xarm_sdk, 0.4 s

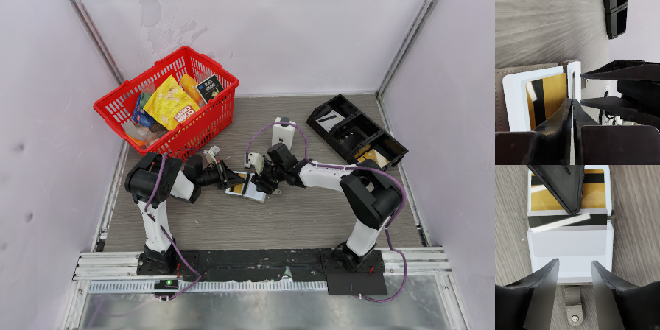R 277 -10 36, 21 67 -71, 96 -29 1, 39. L 299 61 36, 37 -88 -29, -10 -34 93, 1. Camera -171 10 952, 50 2 -86, -1 -100 -3
right.set_servo_cartesian([277.4, -10.3, 36.1, 179.1, -44.7, 73.8])
right.set_gripper_position(379)
left.set_servo_cartesian([299.0, 61.0, 36.0, 107.0, -12.6, 19.0])
left.set_gripper_position(5)

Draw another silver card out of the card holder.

right.set_servo_cartesian([271.1, -25.6, 23.7, 180.1, -40.3, 71.5])
right.set_gripper_position(390)
left.set_servo_cartesian([314.2, 84.7, 33.6, 108.9, -15.0, 21.0])
left.set_gripper_position(0)
